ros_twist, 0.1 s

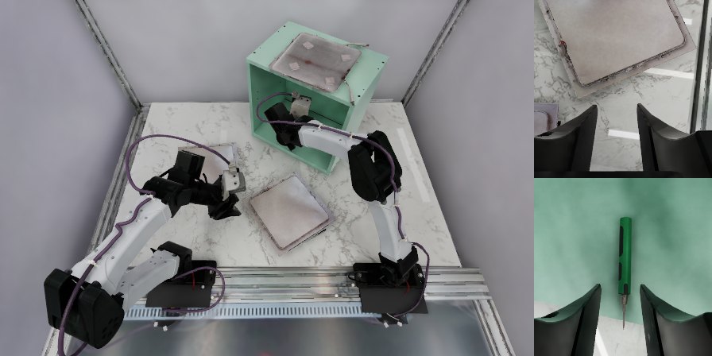R 475 -41 82, 76 -27 -59, -34 -94 0, 39. L 160 140 141, 14 -80 -58, -98 -18 1, 40. Camera -162 50 838, 51 1 -86, 2 -100 0

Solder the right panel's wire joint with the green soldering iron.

right_twist: {linear: {x: 0.000, y: 0.000, z: 0.000}, angular: {x: 0.00, y: 0.00, z: 0.00}}
right_gripper: {position: 0.039}
left_twist: {linear: {x: -0.011, y: 0.000, z: -0.028}, angular: {x: 0.05, y: 0.17, z: -0.04}}
left_gripper: {position: 0.039}
